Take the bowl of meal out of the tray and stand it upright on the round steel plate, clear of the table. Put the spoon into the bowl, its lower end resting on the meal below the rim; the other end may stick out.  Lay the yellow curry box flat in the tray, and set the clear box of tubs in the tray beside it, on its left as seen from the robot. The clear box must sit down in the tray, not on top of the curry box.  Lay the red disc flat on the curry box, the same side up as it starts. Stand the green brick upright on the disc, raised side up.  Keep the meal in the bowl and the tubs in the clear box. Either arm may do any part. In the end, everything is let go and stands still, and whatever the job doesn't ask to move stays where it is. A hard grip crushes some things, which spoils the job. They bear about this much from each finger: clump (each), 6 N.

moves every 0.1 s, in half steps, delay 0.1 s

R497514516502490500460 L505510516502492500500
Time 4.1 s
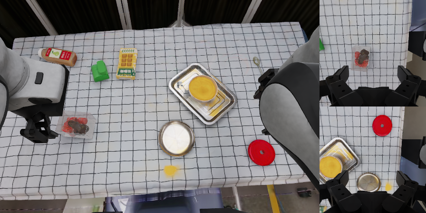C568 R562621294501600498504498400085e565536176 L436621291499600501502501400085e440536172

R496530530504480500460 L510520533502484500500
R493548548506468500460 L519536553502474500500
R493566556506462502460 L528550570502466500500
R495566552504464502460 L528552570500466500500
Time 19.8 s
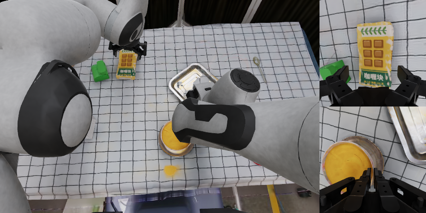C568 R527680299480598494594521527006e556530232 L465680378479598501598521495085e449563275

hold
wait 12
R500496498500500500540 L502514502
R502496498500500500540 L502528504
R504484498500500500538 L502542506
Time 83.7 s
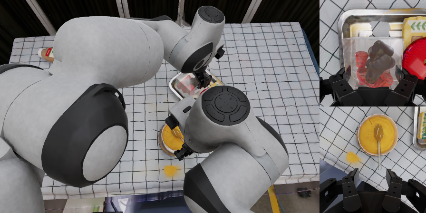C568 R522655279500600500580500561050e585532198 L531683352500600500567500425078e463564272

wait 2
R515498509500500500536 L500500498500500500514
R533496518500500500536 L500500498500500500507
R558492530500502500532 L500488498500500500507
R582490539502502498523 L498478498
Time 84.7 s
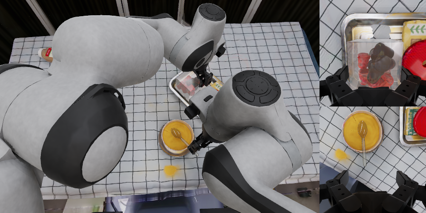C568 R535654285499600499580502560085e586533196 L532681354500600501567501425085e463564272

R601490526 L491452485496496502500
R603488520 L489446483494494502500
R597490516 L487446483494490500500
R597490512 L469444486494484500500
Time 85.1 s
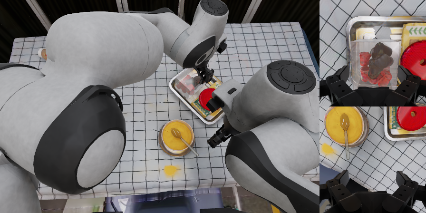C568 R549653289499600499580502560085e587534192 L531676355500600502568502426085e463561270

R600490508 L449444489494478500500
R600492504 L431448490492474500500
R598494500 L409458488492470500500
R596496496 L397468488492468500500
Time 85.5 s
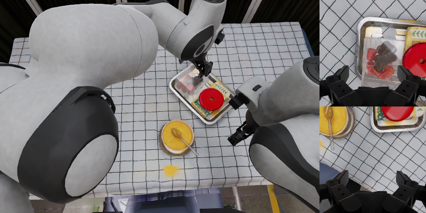C568 R562652290499600499580502560085e588536188 L527669357500600503575502433085e461558268

R595498492e508516464 L389474485494466500500
R570500494e510514473 L415482477494474500500
R555506493 L417486477494474498500
R544512495 L417488479494472496500
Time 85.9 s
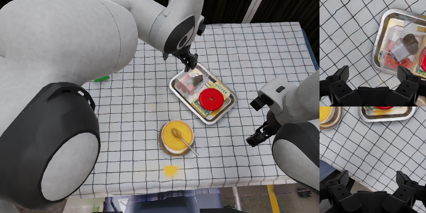C568 R574652289498600499580502560085e589537184 L513666360498600502584502445085e456554266

R545518493 L409492482496468496500
R536516494 L425492483498474496500
R526514496 L423494483498474496500
R516510499 L421494485498472496500
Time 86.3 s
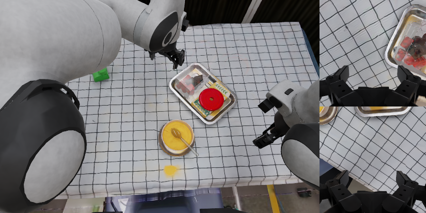C568 R579653288498600499580502560085e590538183 L501666361498600501590502457085e453552265

R510510501502498494500 L411494486498468496500
R508508500502500494500 L429492484498474496500
R508508500502500494500e502500500 L425492485498474496500
R508508500e502502500 L423492485498472494500
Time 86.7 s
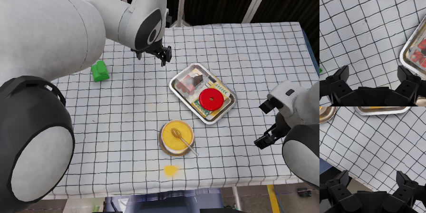C568 R580654288499600498580502561085e590538183 L490666363498600501595503469085e450550264

R504506502 L413494489498468494500
R500504504 L431494486498474494500
L427494485498474496500
L425494485498472496500
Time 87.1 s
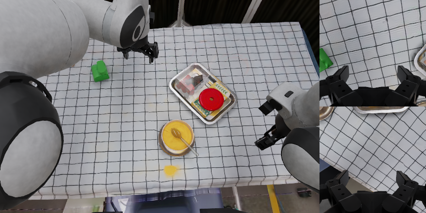C568 R581654288501600499579500561085e590538183 L478666365498600500598502482085e447549263

L417496489498468494500
L435496486498474494500
L431496488498474494500
Re512506497 L427496487498472494500
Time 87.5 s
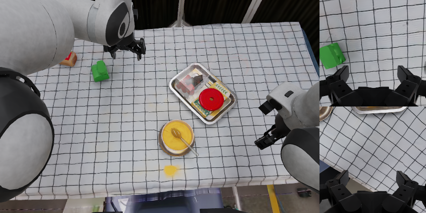C568 R581654288501600500580500560085e590538183 L466666367497600500600503496085e444549263

Re514506497 L418498491498468494500
L437496488500474494500
R496496502 L436500490500474494500
R496494502 L440502490500474494500
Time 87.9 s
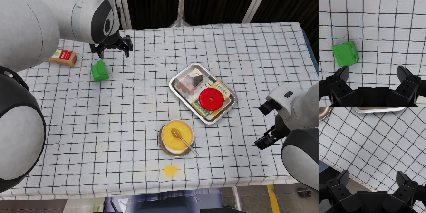C568 R581655288501600499580500560085e591538183 L453666369497600500599503510085e441549263

R500494502 L443504488498474494500
R502494500 L447506489498478494500
R502494500 L461506490498482494500
R502496498 L471512490498484494500
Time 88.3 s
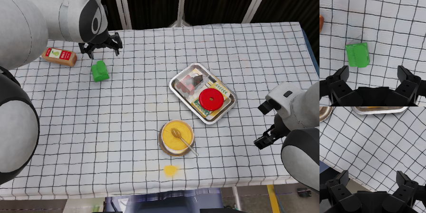C568 R580655289501600500580499560085e592538183 L445666369497600500598503520085e440549264

R502498498 L481516491498486494500
R502498496e512508495 L485518491500488494500
R500500496e512508495 L486520493500488494500
L486522493500488494500
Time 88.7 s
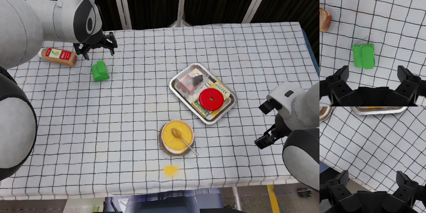C568 R581654289501600500580499560085e592539183 L441667369497600500597503525085e439549264

L487522491498490494500
L487520491499490492500
L490516493499492492500
L494512494500494494500
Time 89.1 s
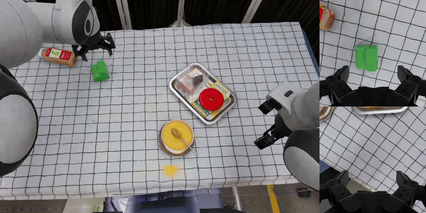C568 R580654288501600500580500560085e593539182 L439669369497600500596503529085e438550265

L498510494500494494500
L502508494500496494500
L502508492500496494500
L502508492498496494500
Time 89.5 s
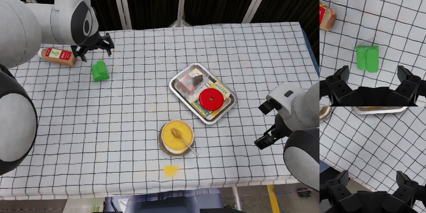C568 R580654288501600500580500560085e594539182 L438669370497600500595502530085e438550265

L502508492
L500506492
L500504494
L502500496
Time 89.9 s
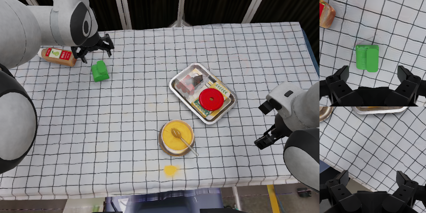C568 R580654288501600500580500560085e594539182 L438670369499600499595501533085e438550265

L504498498
L504496500
hold
hold
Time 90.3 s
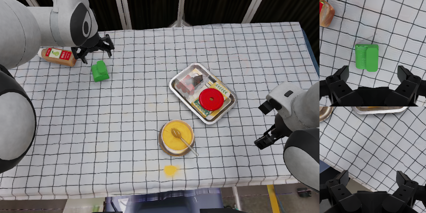C568 R580654288501600500580500560085e594539182 L439670369500600499594500533085e437550265

hold
hold
hold
hold
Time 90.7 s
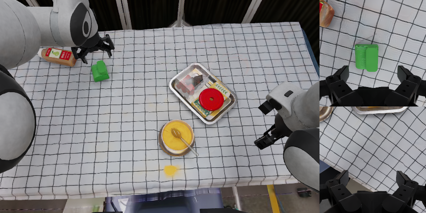C568 R580654288501600500580500560085e594539182 L439670369500600499595500532085e437550265

hold
hold
L500514500502502500465
L498532500502502500465
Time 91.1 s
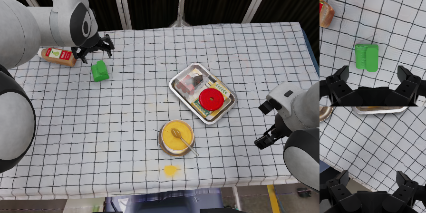C568 R580654288501600500580500560085e594539182 L439670369500600499595500532083e437550265

L496548500500502500468
L496558500500502500478
L496558502500502500488
L496546504
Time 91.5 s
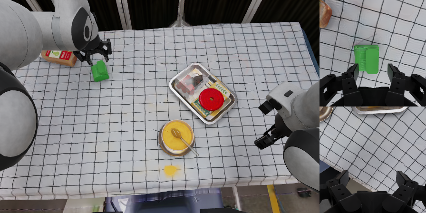C568 R580654288501600500580500560085e594539182 L438674369500600500595500531051e437551266

L498538504
L498532504
L498530504
L498528504
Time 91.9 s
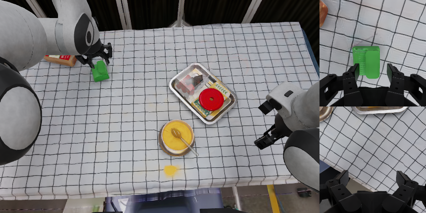C568 R580654288501600500580500560085e594539182 L438679368500600500595500530049e437553268

L498530504
L498532504
L498532504
L498526504
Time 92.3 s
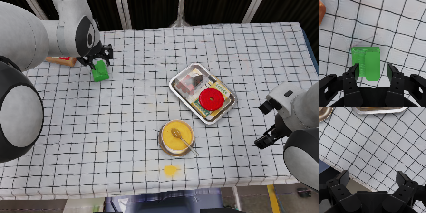C568 R580654288501600500580500560085e594539182 L438681368500600500595500530049e437554269

L498522504
L496516506
L496514506
L496514506
